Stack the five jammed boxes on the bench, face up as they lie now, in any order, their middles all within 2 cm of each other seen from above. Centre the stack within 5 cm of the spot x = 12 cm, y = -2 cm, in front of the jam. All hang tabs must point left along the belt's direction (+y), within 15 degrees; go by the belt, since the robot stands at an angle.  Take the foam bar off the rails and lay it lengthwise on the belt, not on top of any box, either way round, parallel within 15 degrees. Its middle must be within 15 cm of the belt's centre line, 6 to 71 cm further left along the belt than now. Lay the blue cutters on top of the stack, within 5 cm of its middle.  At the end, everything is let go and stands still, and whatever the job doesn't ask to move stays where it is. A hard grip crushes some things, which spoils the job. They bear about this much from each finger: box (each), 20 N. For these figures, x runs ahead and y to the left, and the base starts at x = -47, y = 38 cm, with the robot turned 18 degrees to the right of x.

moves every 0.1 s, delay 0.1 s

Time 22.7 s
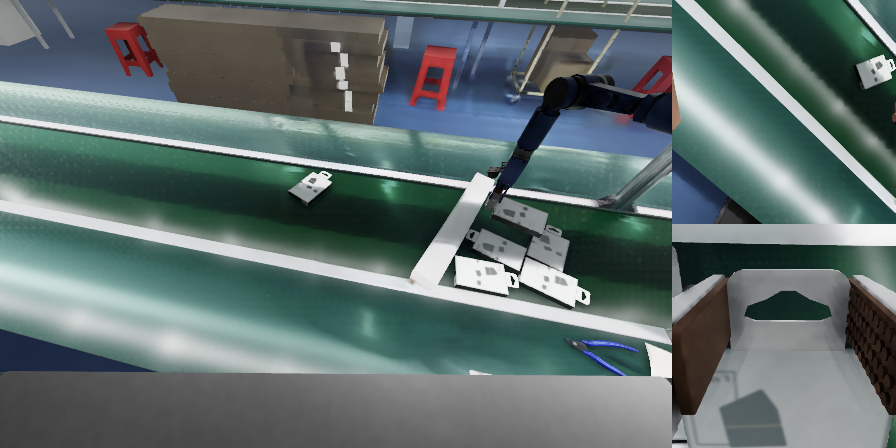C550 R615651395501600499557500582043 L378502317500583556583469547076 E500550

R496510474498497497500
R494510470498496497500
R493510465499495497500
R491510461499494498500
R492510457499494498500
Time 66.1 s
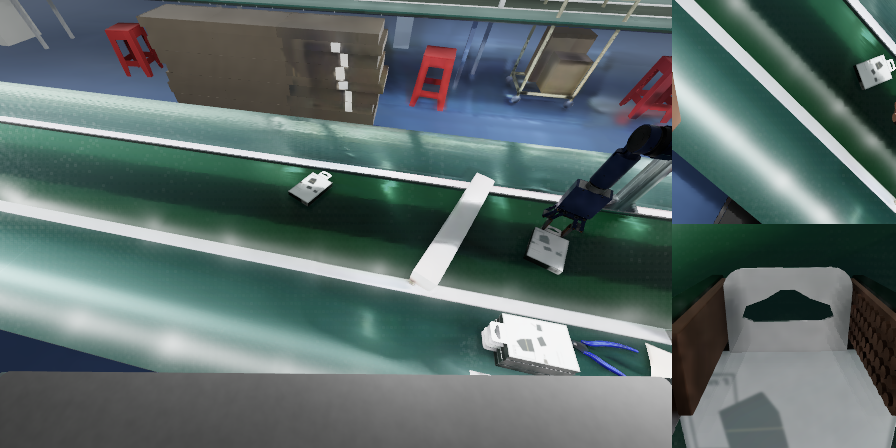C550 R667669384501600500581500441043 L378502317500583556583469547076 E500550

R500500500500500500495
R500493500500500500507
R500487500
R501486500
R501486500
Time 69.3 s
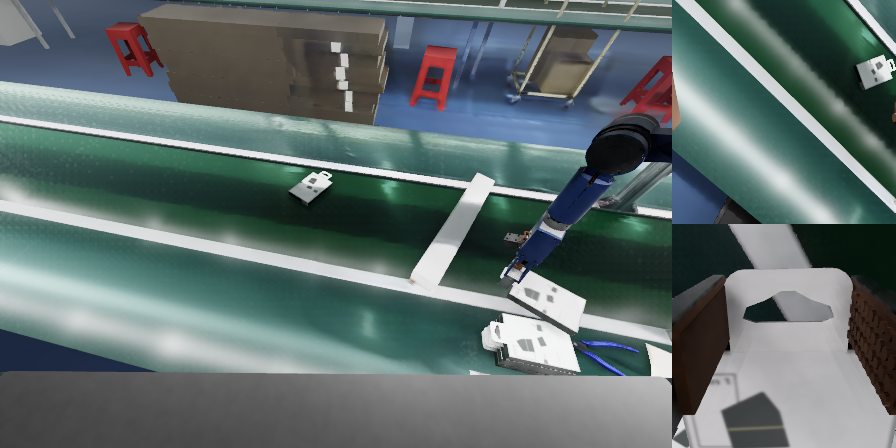C550 R597642327499600494563505577043 L378502317500583556583469547076 E500550

R482490460503480500500
R485491463503481500500
R488492467502483500500
R491494472502486500500
R493495478502489500500
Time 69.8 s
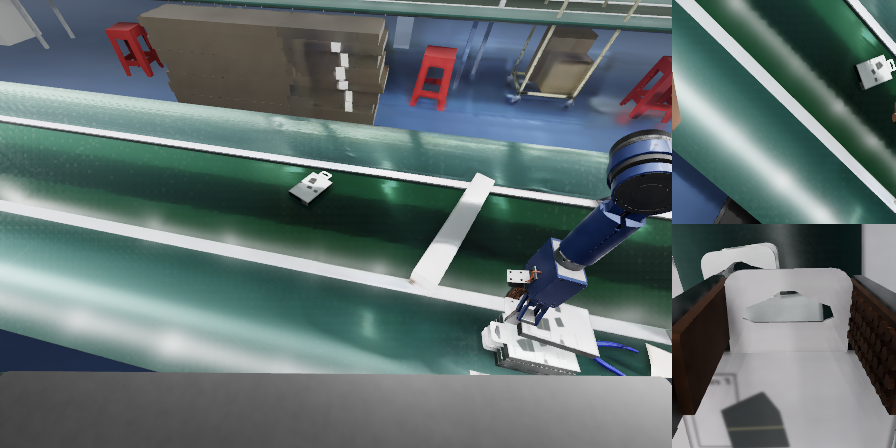C550 R589637306500600498532502595043 L378502317500583556583469547076 E500550

R495497485501493500500
R497498492500496501500
R499499497
hold
hold
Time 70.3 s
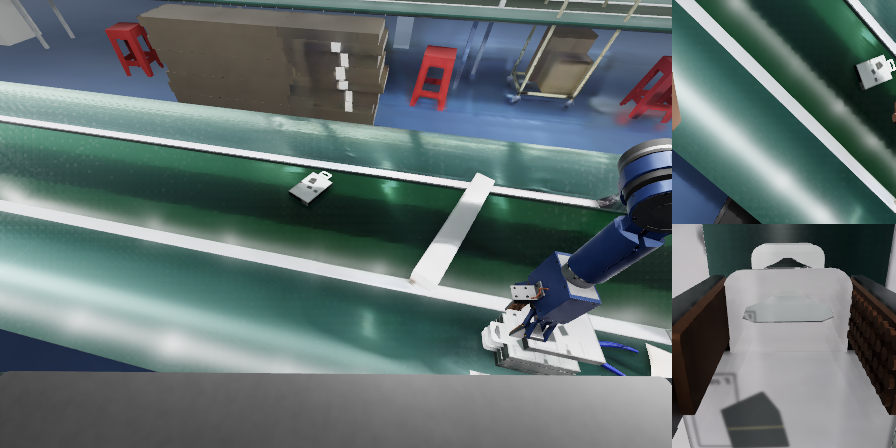C550 R587636301500600499522501598043 L378502317500583556583469547076 E500550

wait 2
R500506500
R500512500
R500513499500500499500
R500513499
R499514499
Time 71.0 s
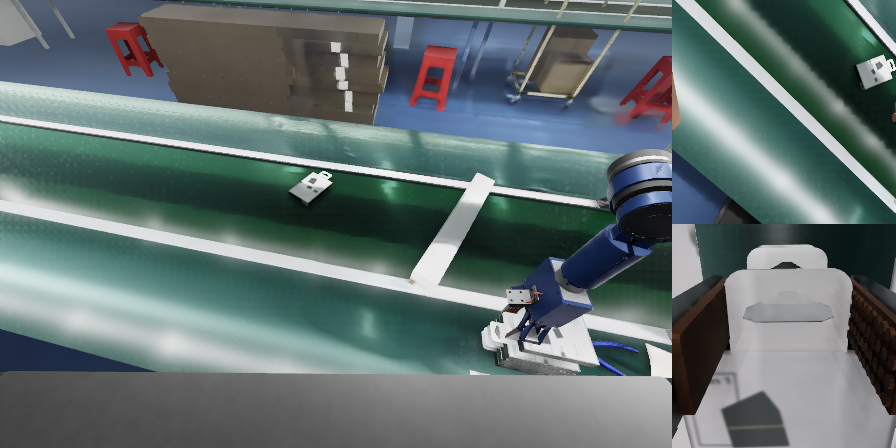C550 R587641301500600500522500598043 L378502317500583556583469547076 E500550

R500511499
R500506499
R500505500
R500506500
R500507499
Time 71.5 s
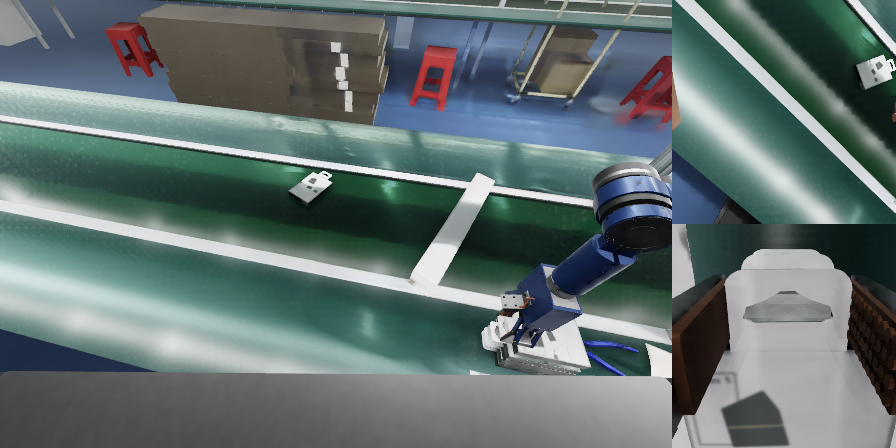C550 R587645301500600500522500598043 L378502317500583556583469547076 E500550

R500506500
R500505500
R500502499500501500514
R500500499500501500514
R500500500500500500510
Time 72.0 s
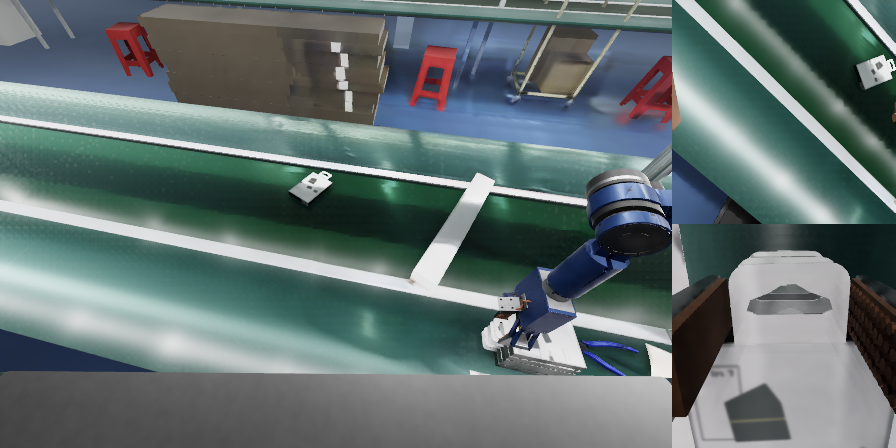C550 R587648301501600500523500597050 L378502317500583556583469547076 E500550

hold
hold
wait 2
R500494500
R500488500
R500486501
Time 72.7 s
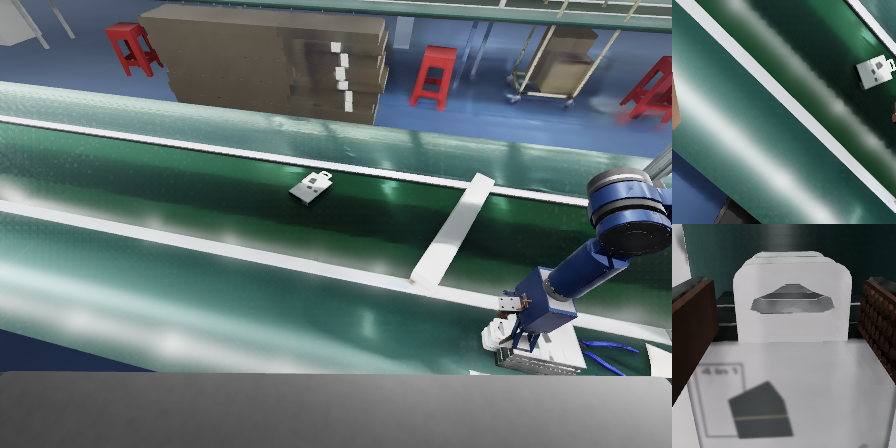C550 R587647301500600499523500597055 L378502317500583556583469547076 E500550

R500485501
R500490501
R500491501501492500500
R500489500501483500500
R500493501500475500500
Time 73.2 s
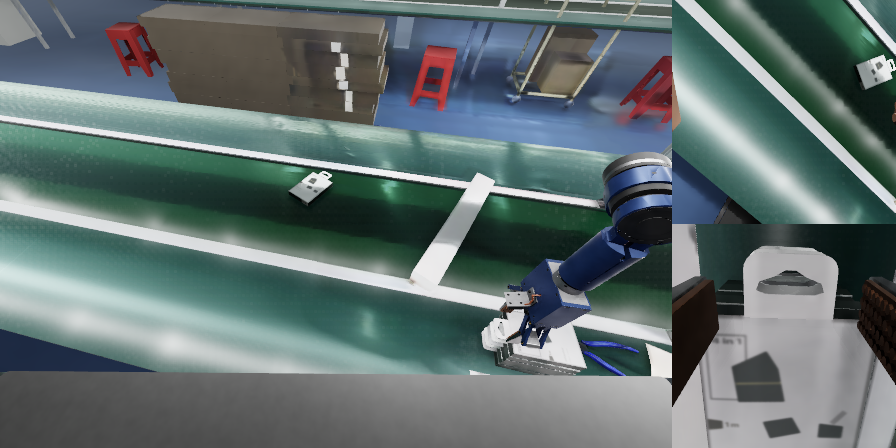C550 R587640301500600500513500599055 L378502317500583556583469547076 E500550

R500498501500468500500
R500499500500467500500
R500499500500467500500
R500500500500482500500
hold
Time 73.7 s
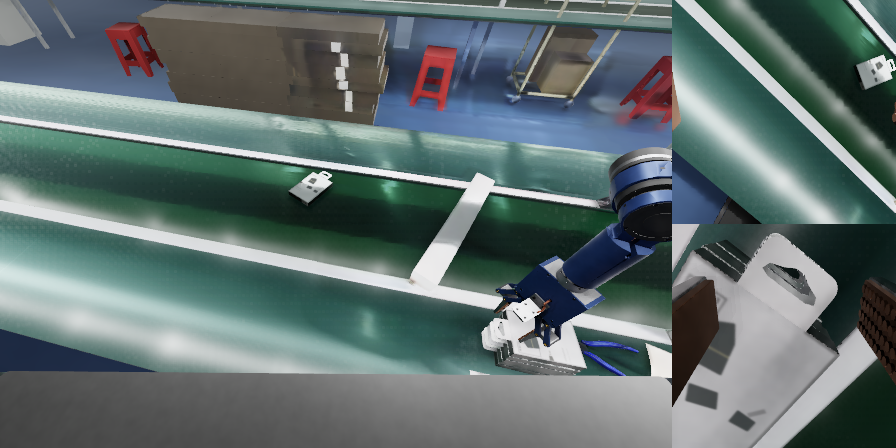C550 R587639301500600500456500590055 L378502317500583556583469547076 E500550

hold
hold
R503500500500501500500
R512500501499503501500
R525499502498506501500
R536498502498509500500
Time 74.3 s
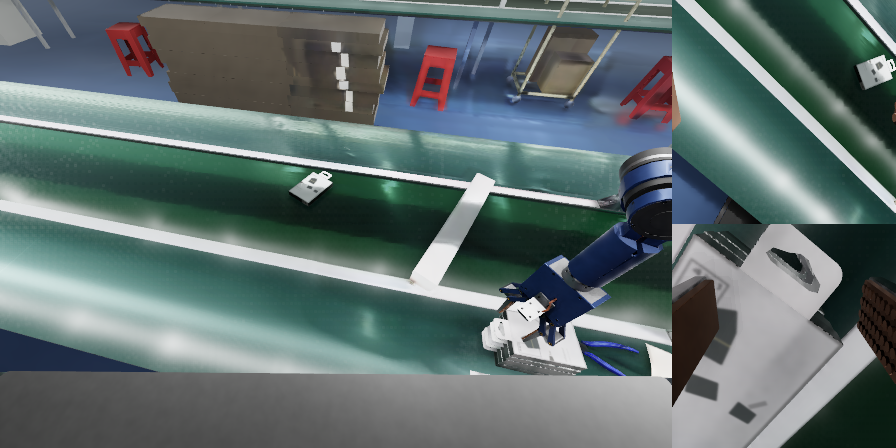C550 R591639301499600499458500591055 L378502317500583556583469547076 E500550

R543497501499511500500
R547496501500512500500
R548494499500511499500
R545493498501509499500
R536493498502508499500
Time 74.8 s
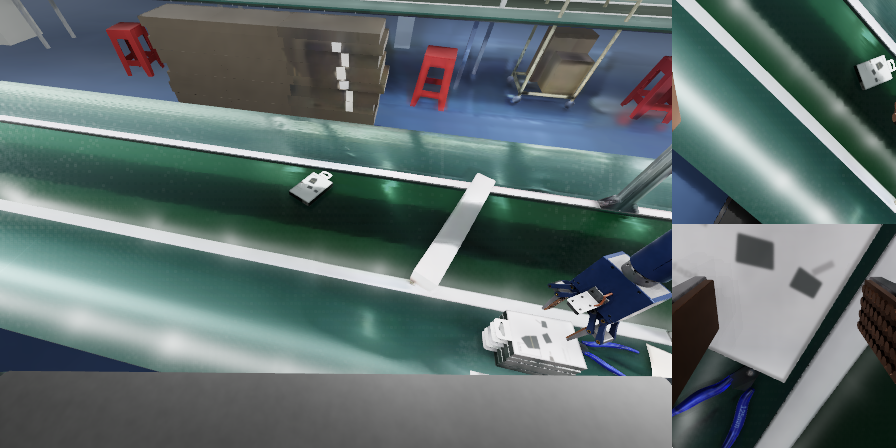C550 R613637301499600499474501597055 L378502317500583556583469546076 E500550

R523495498501505498500
R510498499
hold
hold
hold
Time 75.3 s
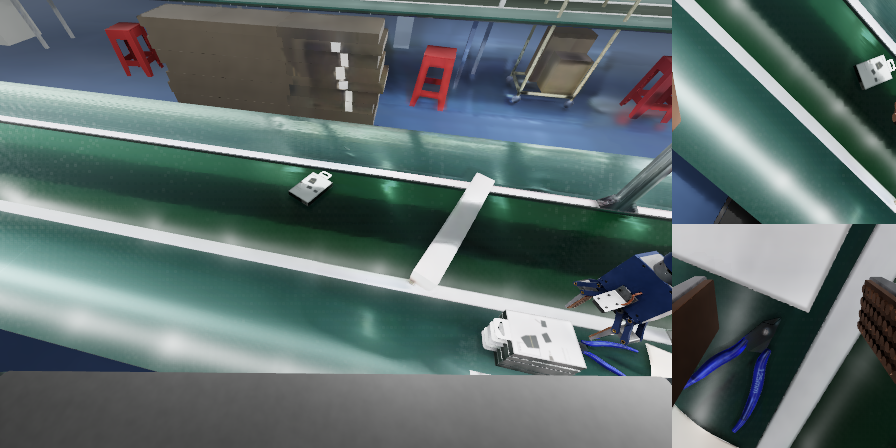C550 R621635301500600500480500598055 L378502317500583556583469546076 E500550

hold
R501502500499501501500
R505509501499502503500
R513517502498504504500
R523524501497507504500
R534530501498508503500
R546532499499509500500
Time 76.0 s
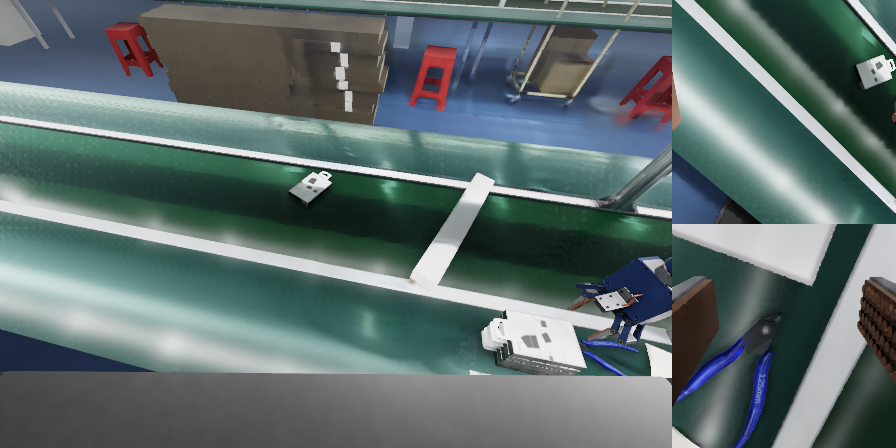C550 R629644303494600499487501599055 L378502317500583556583469546076 E500550

R553531495500509497500
R554527492500507495500
R548521491499505495500
R530512493500503497500
R511504496
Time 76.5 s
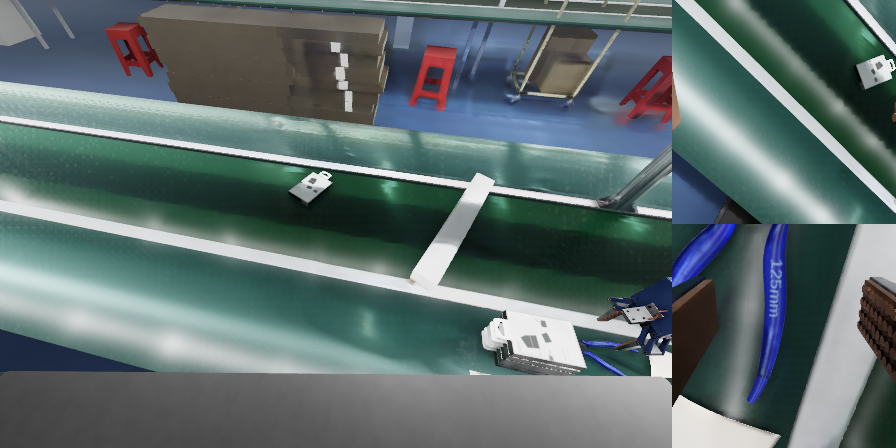C550 R654657302499600500499500600055 L378502317500583556583469546076 E500550

R502501498
hold
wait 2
R500505499500501500495
R501511498499502500495
R501512497499502500495
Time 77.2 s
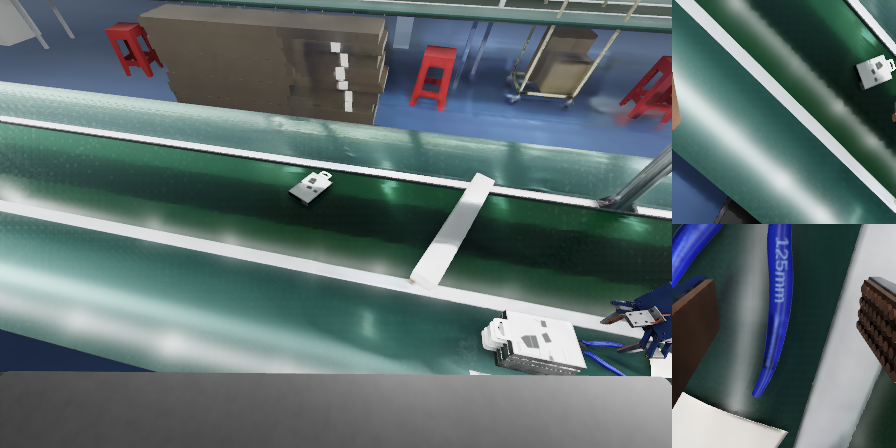C550 R656660301500600500501500600053 L378502317500583556583469546076 E500550

R500511498
R500510498500501500500
R500508499
R500506499
R500506499
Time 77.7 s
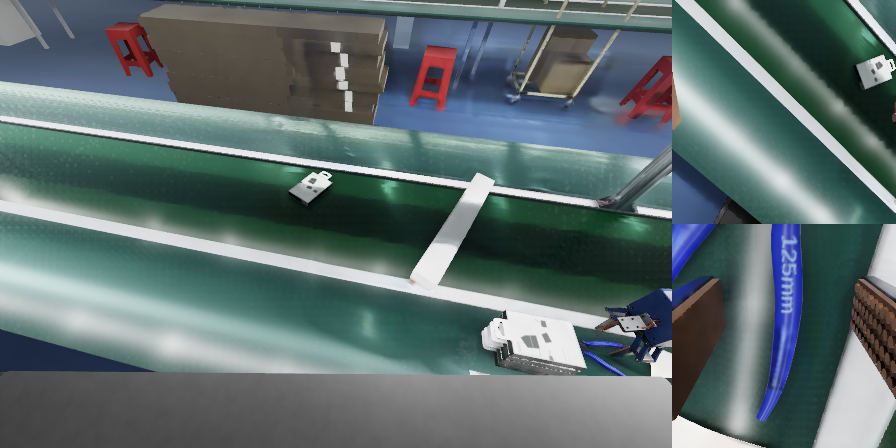C550 R656665300500600500503500600050 L378502317500583556583469546076 E500550

R500507500
R500505500
R499503500
R500503500
R500502500500500500493
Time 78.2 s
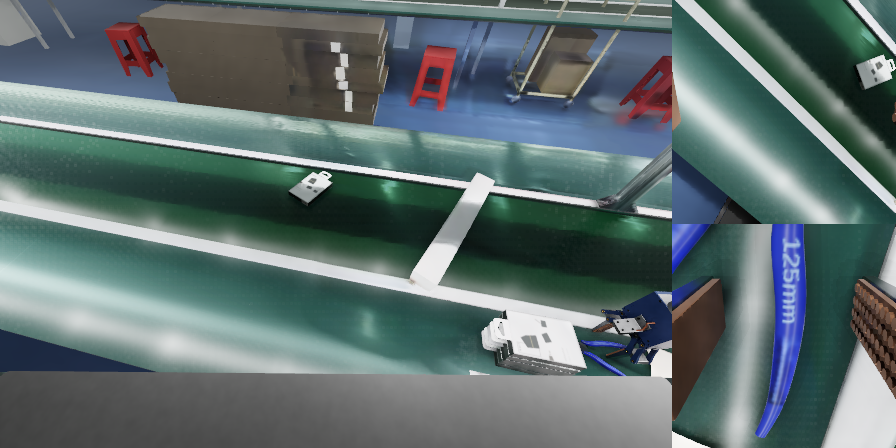C550 R656668300500600500503500600050 L378502317500583556583469546076 E500550

R500501500500500500493
R500500500500500500487
R500499500500500500487
R500500500500500500487
R500500500500500500487
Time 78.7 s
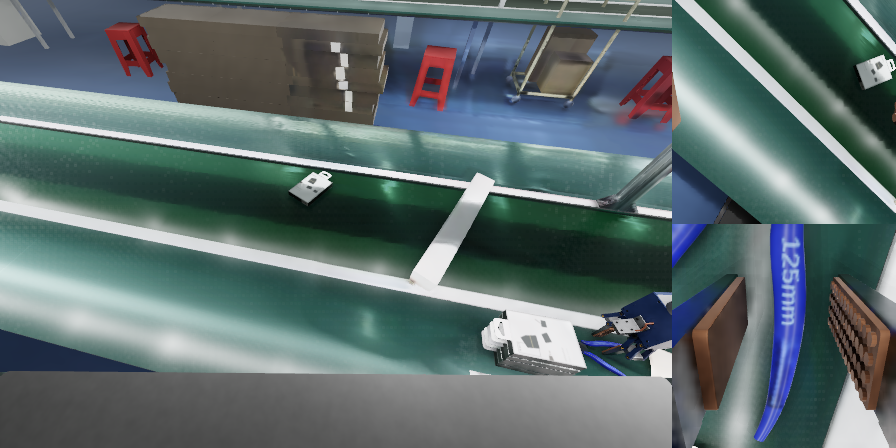C550 R656668300500600500503500600031 L378502317500583556583469546076 E500550

R500499500500500500487
R500499500500500500487
R500500500500500500489
R500500500500500500490
R500500500500500500490
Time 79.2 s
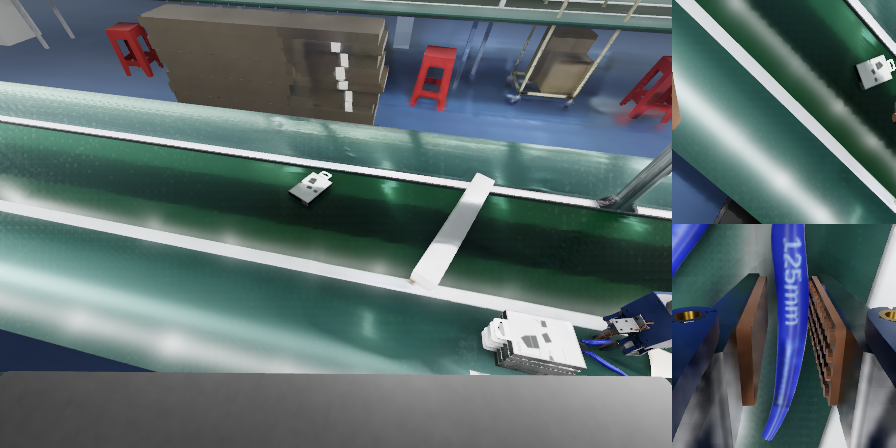C550 R656668301500600500503500600016 L378502317500583556583469547076 E500550

R500500500500500500494
R500499500500500500494
R500493499500500500494
R500488500
R501486501
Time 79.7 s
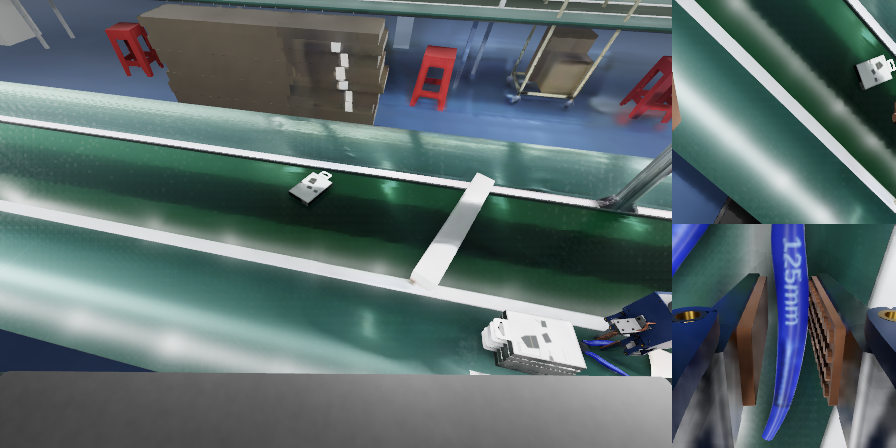C550 R656667300500600500503500600016 L378502317500583556583469546076 E500550

R501486501
R501492501
R500498501
hold
hold
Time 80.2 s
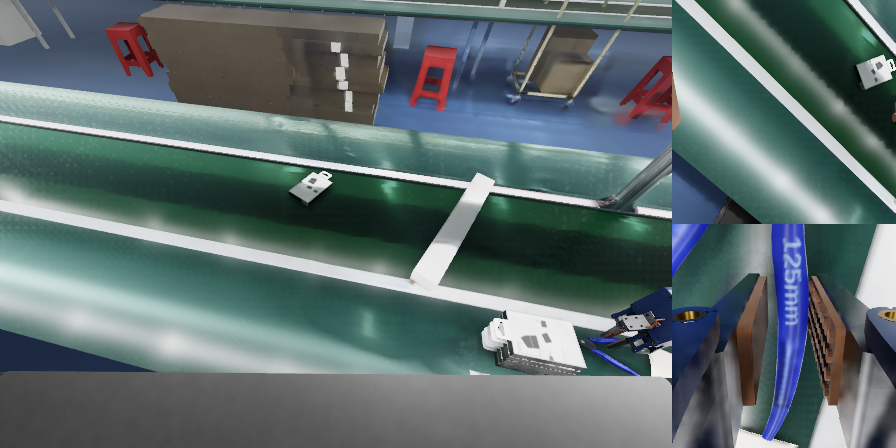C550 R656663300500600500503500600016 L378502317500583556583469547076 E500550

hold
R501490502
R501468505
R500447506500499499490
R498439504
R495445501
R496464499502501501490
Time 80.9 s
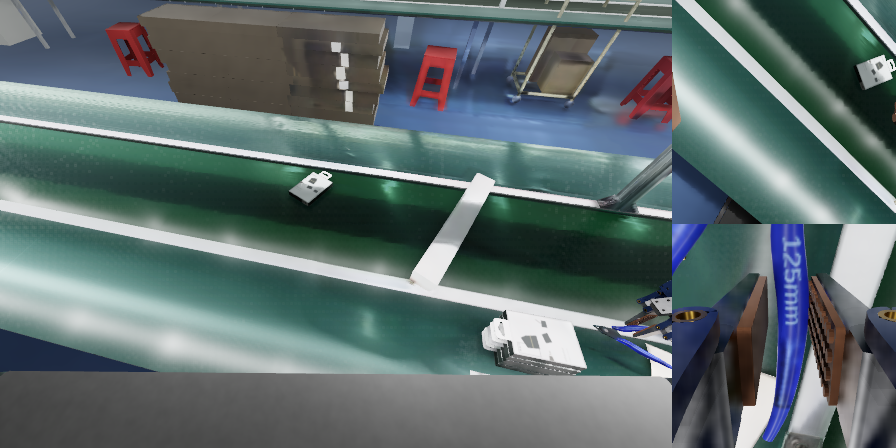C550 R655641300501600498502502600016 L378502317500583556583469547076 E500550

R499486501
R501497500
hold
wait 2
R493502501
R475506501498498502490
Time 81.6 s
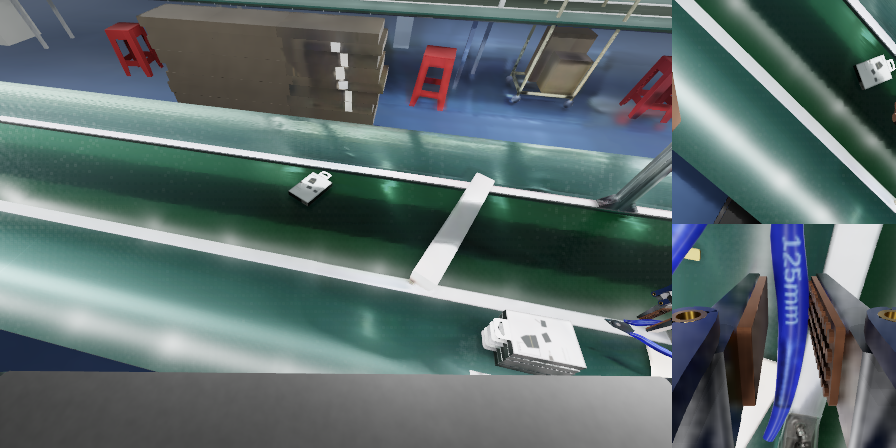C550 R654635301500600500503500600016 L378502317500583556583469547076 E500550

R454510502497496504490
R439511504498494504490
R435508504498492503490
R438504505500491501490
R446500506502490499490
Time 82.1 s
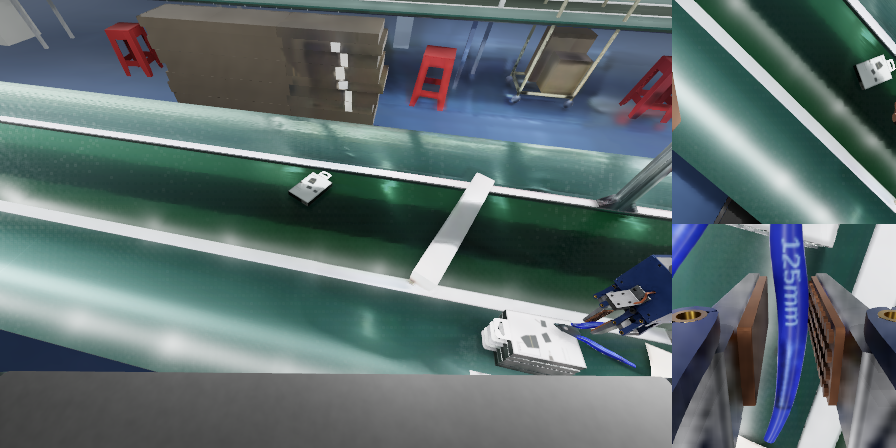C550 R627640301496600495495505600016 L378502317500583556583469547076 E500550

R457497507504491497490
R469496508504494497490
R482496506503496498490
R493498502
R498499501
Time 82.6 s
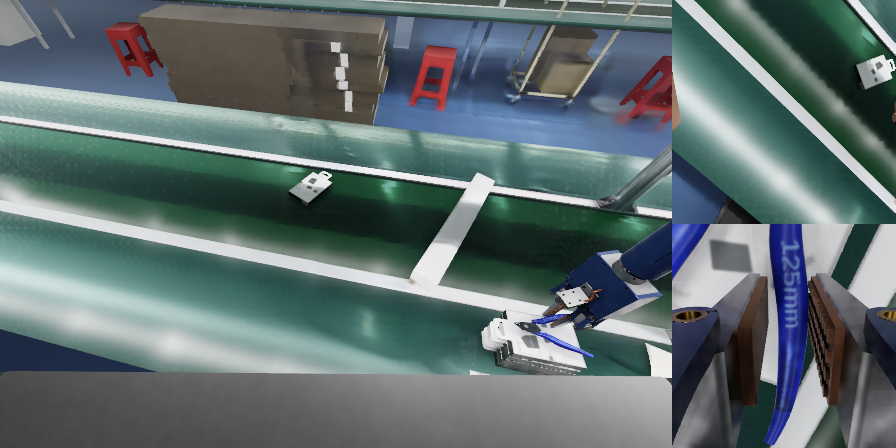C550 R610639304500600500485500599016 L378502317500583556583469547076 E500550

hold
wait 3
R500502500
R500504500
R500505499
R499505500
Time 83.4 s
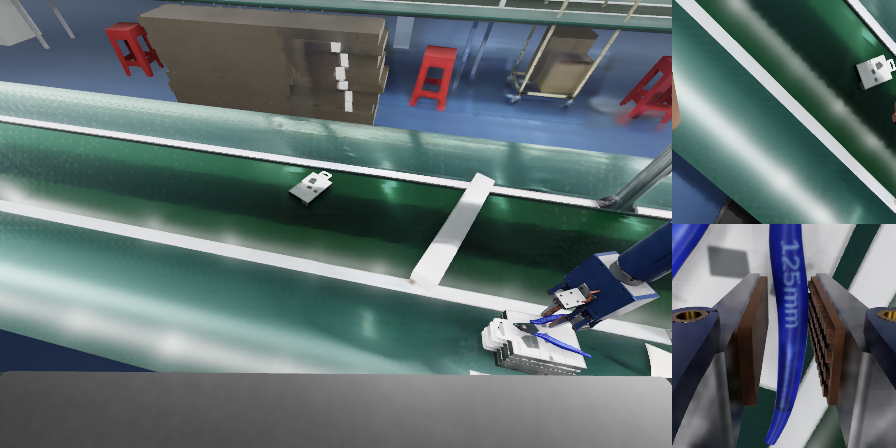C550 R610640304500600500484500599016 L378502317500583556583469547076 E500550

R500506500
R500508499
R500507499
R500505500
R500502500500500501514
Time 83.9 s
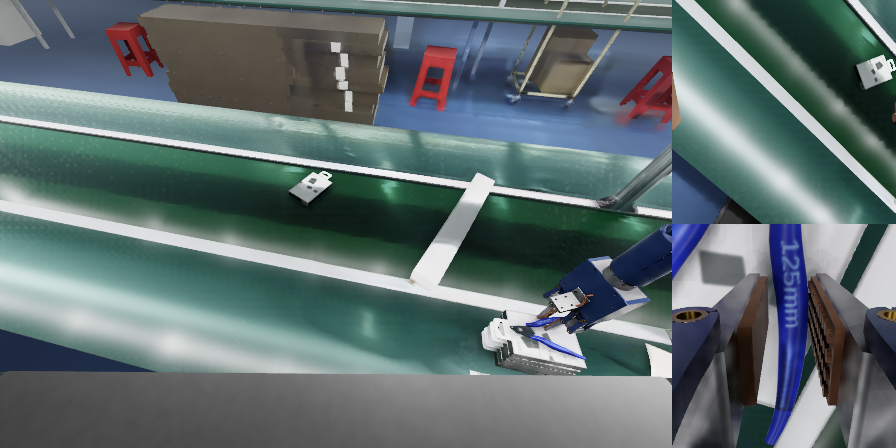C550 R609643304500600500484500599016 L378502317500583556583469547076 E500550

R500500500500500501512
R501499500500500500509
hold
hold
hold
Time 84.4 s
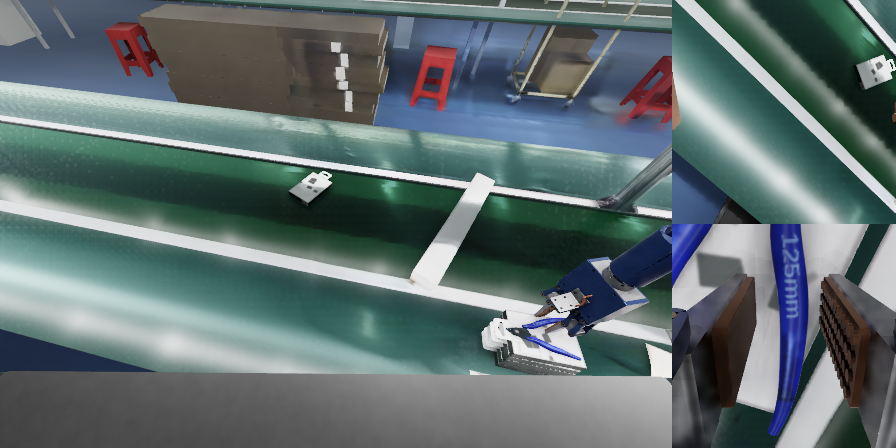C550 R609644304499600500484500599026 L378502317500583556583469547076 E500550

R500494500
R500488500
R500486501500500500540
R500486501500500500540
R500486501500500500537
R500485501501500500518
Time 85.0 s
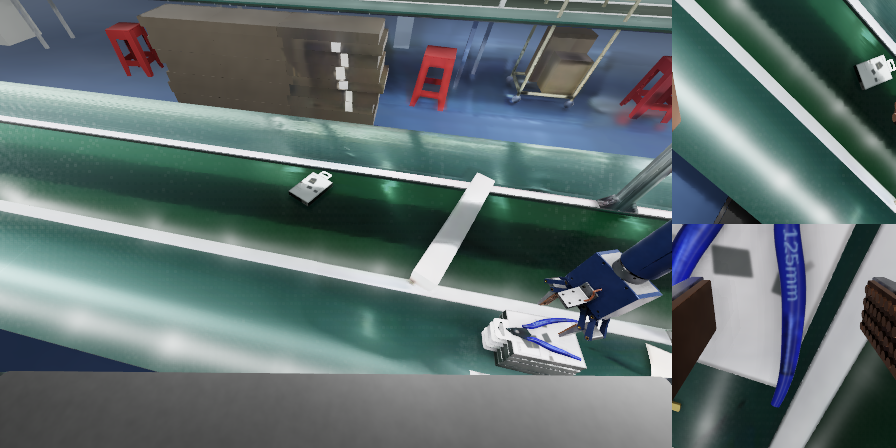C550 R610638304500600499484501599062 L378502317500583556583469547076 E500550

R500490501501500500507
R500497501500520500500
R500499500500540500500
R500499500500544500500
R499500500500544500500
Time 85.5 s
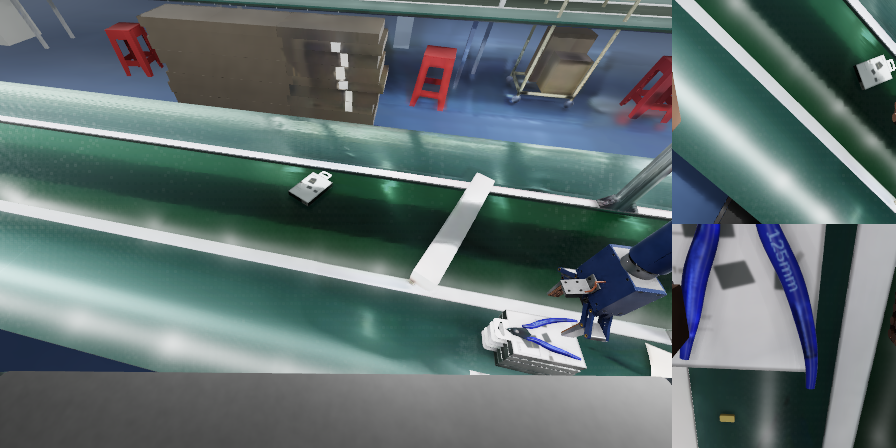C550 R610635304500600500525500597074 L378502317500583556583469547076 E500550

R500500500500523500500
hold
hold
hold
R501500503
R503501509500504500500
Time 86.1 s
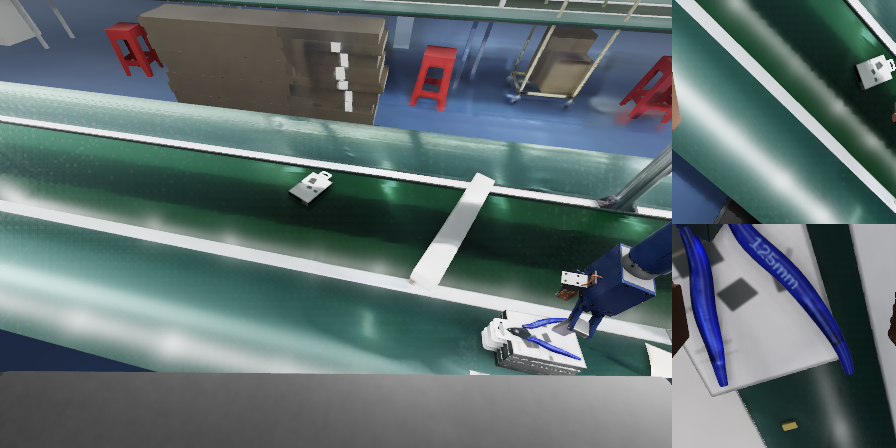C550 R610635304500600500552500585074 L378502317500583556583469547076 E500550

R505502518500509500500
R506503527500513500500
R507504535500517500500
R507505541500519500500
R505506547500522500500
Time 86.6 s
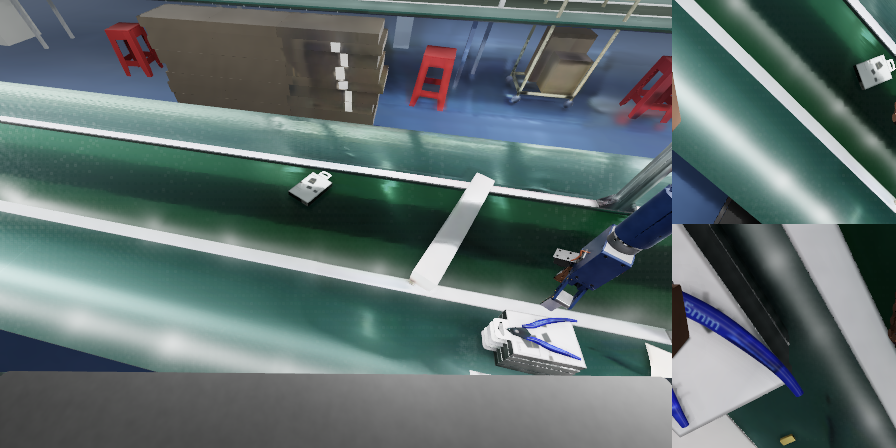C550 R613636318500600500571500570074 L378502317500583556583469547076 E500550

R502508550499524500500
R499510553499525500500
R495511556500527500500
R490512555500528500500
R486512554500528500500
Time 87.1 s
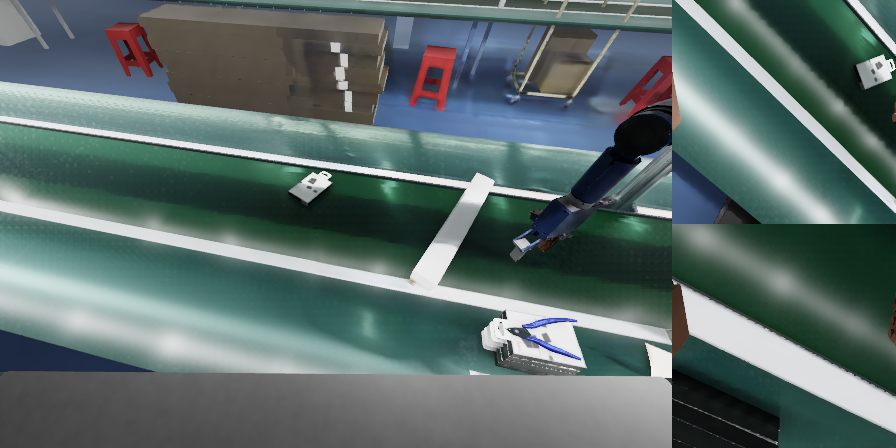C550 R614641347500600500597500525074 L378502317500583556583469547076 E500550

R483513551500527500500
R480513549500527500500
R476512544500526500500
R475512538500524500500
R475511533500522500500
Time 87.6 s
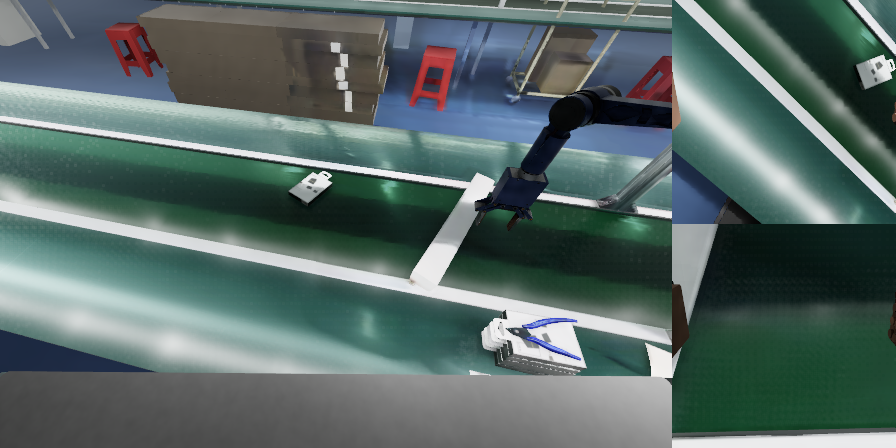C550 R605648373501600500596499472074 L378502317500583556583469547076 E500550

R476510528500520500500
R478508522500516501500
R482506517500513501500
R487504511500510500500
R492503506500505500500
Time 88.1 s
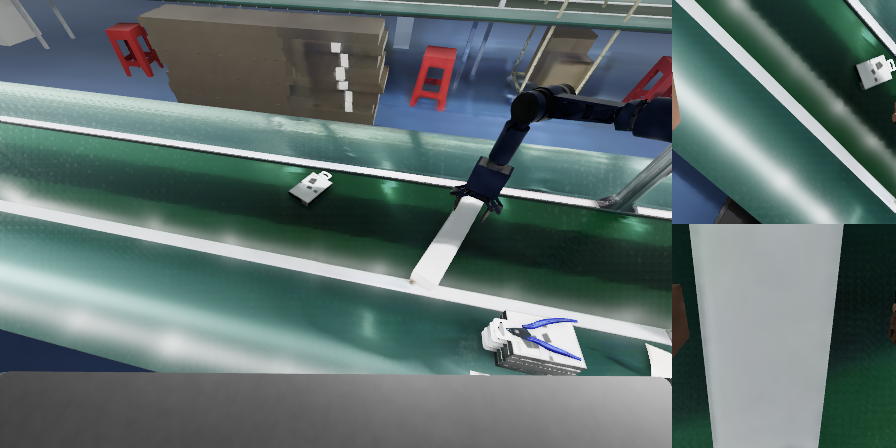C550 R594653386500600500581500442074 L378502317500583556583469547076 E500550

R497501502
hold
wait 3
R500505500
R499512500
R499509500499499500500
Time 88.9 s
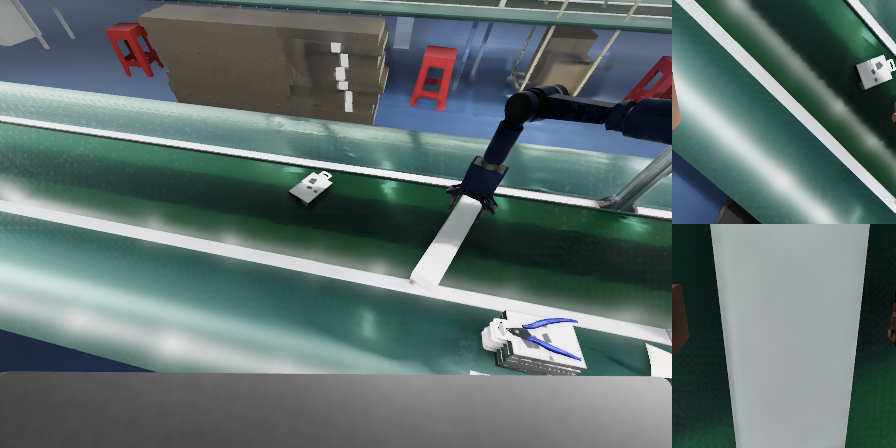C550 R593654387500600500580500439074 L378502317500583556583469547076 E500550

R500509500
R500512500
R500512499
R500510499
R500509499
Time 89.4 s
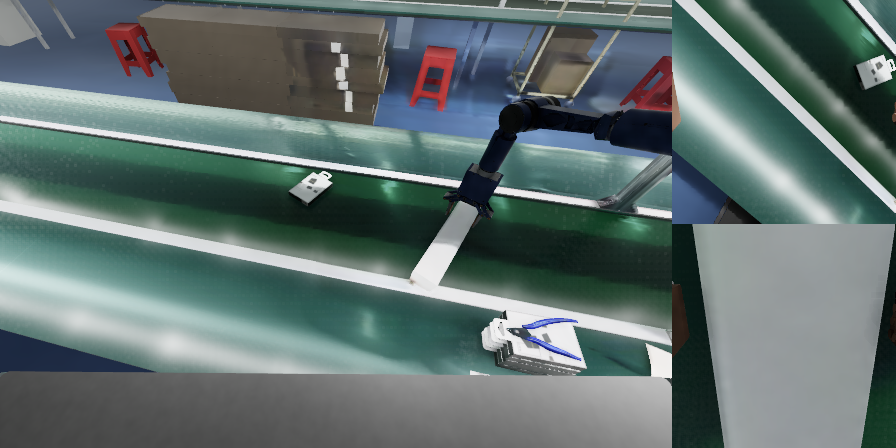C550 R593660387500600499580500440074 L378502317500583556583469547076 E500550

R500506500
R500505500
R500506500
R500504500
R500503500
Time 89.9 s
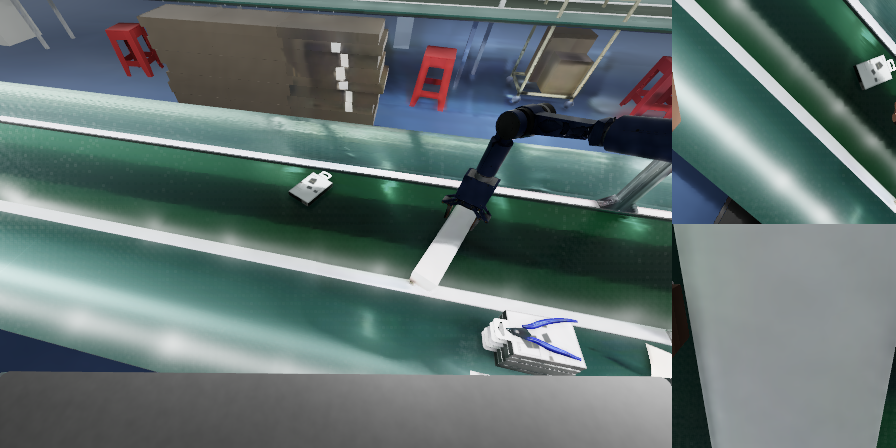C550 R593664387500600499580500440074 L378502317500583556583469547076 E500550

R500504500
R500503500500500500495
R500500500500500500495
R500499500500500500493
R500500500500500500493
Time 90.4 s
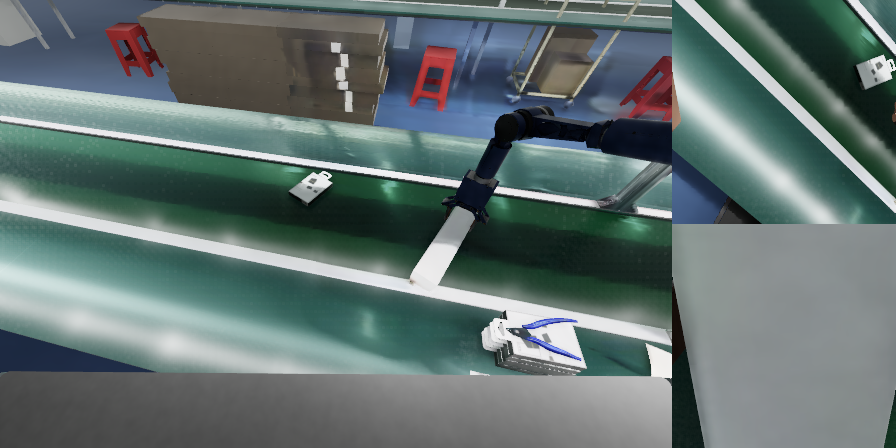C550 R592665387500600499580500440069 L378502317500583556583469547076 E500550

R500500500500499500493
R500499500500500500493
R500499500500500500493
R500500500500500500493
R500500500500500500495
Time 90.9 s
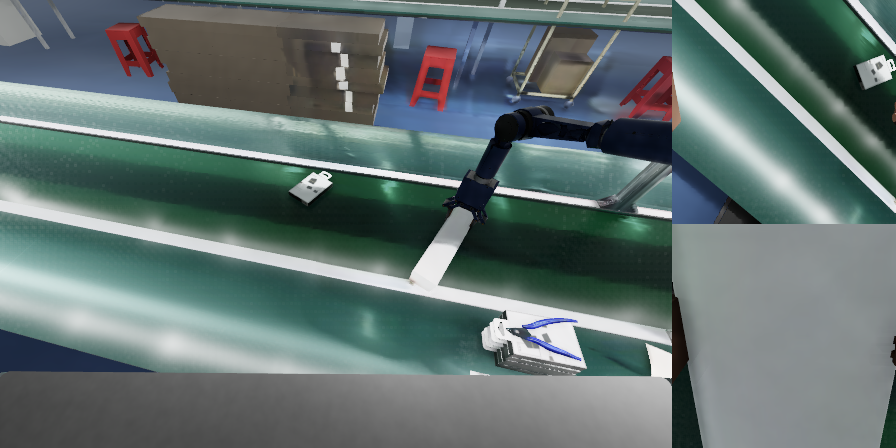C550 R593665387500600499580499440062 L378502317500583556583469547076 E500550

R500500500500500500495
R500494500500500500506
R500487500
R500486500
R500487501
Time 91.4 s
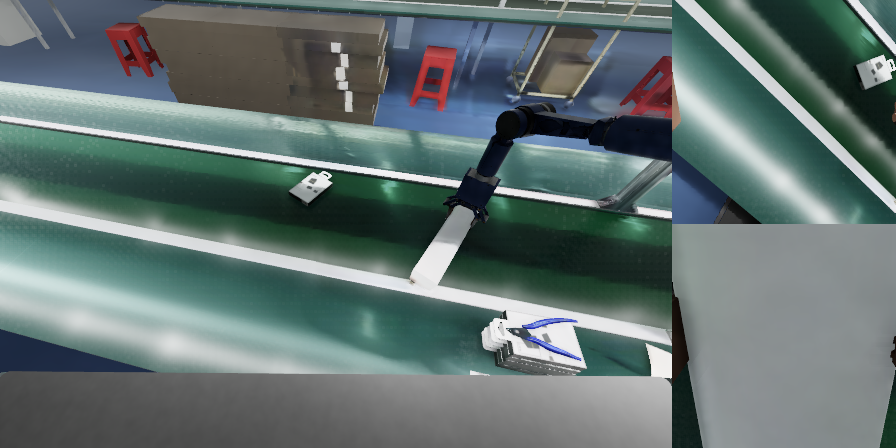C550 R593662387500600499580499440062 L378502317500583556583469547076 E500550

R500493501501523500500
R500498500500546500500
R500499500500548500500
R500500500500548500500
R500500499500526500500
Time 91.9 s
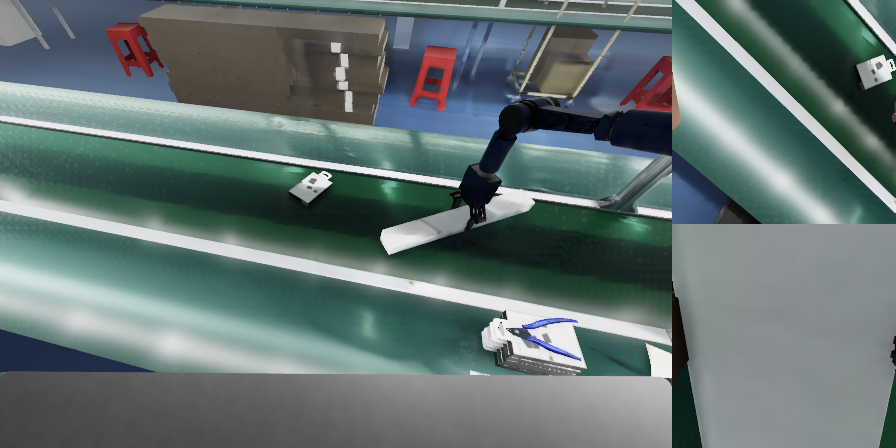C550 R592660387500600499526499404062 L378502317500583556583469547076 E500550

R500500500500504500500
hold
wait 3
R496499501500501500500
R486500501500505500500
R473502501500509500500
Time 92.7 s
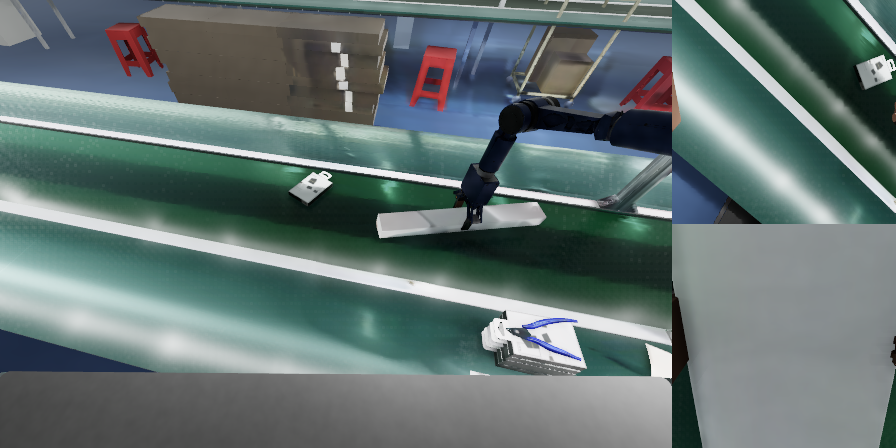C550 R591660387500600499510499401062 L378502317500583556583469546076 E500550

R463502501500512500500
R458502500500513500500
R458502499500513500500
R460501498500512500500
R468501497500509500500
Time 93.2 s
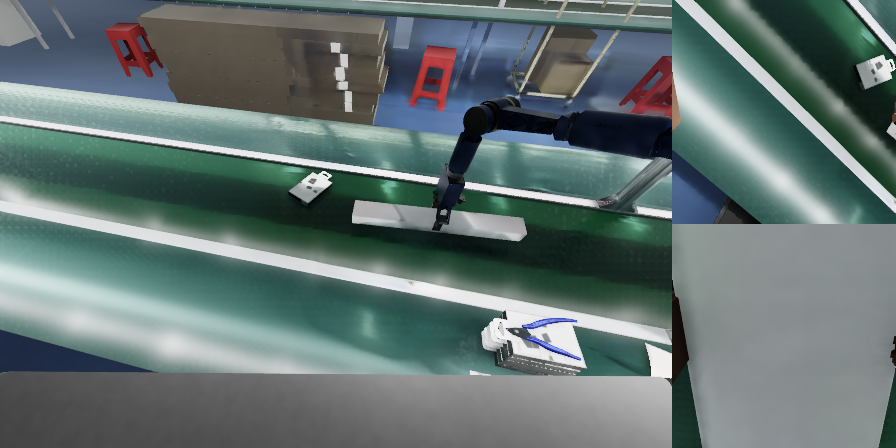C550 R571661387500600499485499401062 L378502317500583556583469547076 E500550

R480500498500505500500
R492500499
hold
hold
hold
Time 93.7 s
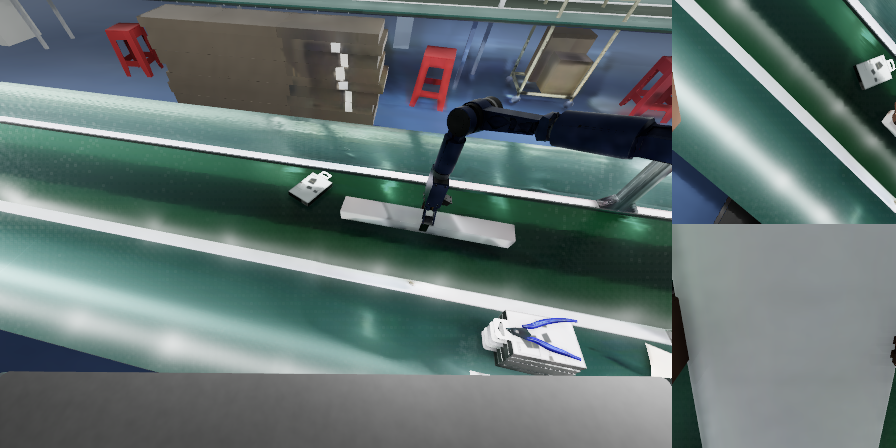C550 R564661387500600500479499402062 L378502317500583556583469547076 E500550

hold
R500502501
R500504501
R499507500
R499509500
R500509500
R500508499
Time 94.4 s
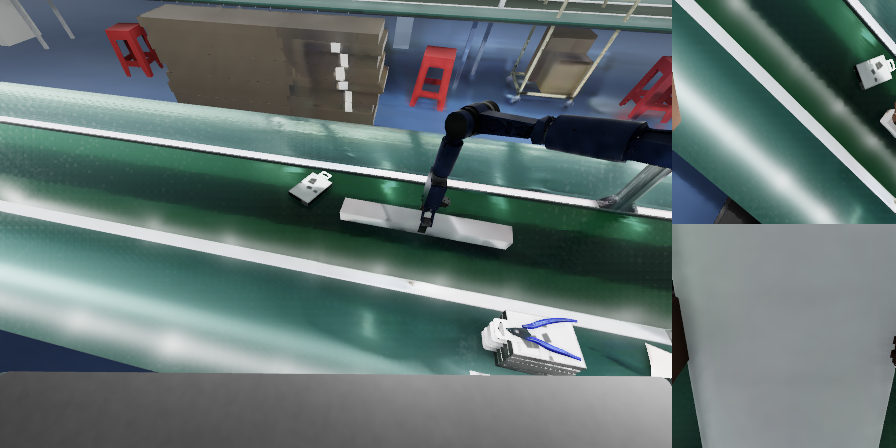C550 R564664387500600500478500402062 L378502317500583556583469547076 E500550

R500506499
R500505500
R500502500500500500514
R500500500500500500513
R500500500500500500510
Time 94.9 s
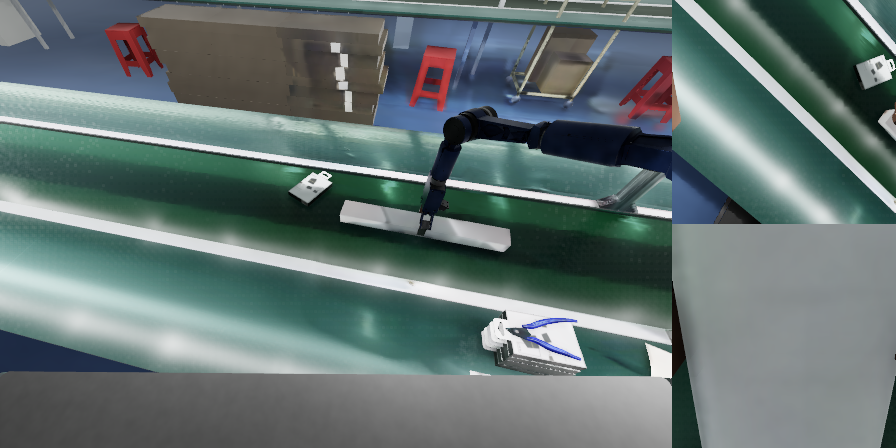C550 R564667387500600500478500402068 L378502317500583556583469547076 E500550

hold
hold
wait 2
R500494500
R500487500
R500486500
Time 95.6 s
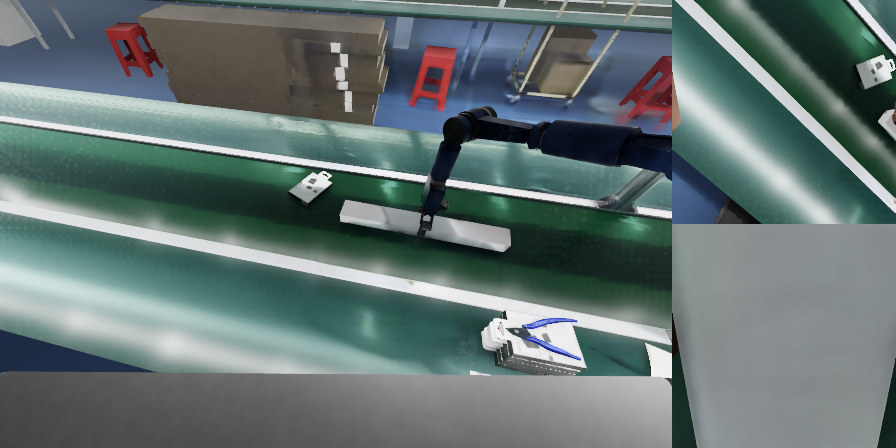C550 R564666387500600500479499402074 L378502317500583556583469547076 E500550

R501486501
R500486500
R500488501
R500488501
R500487500
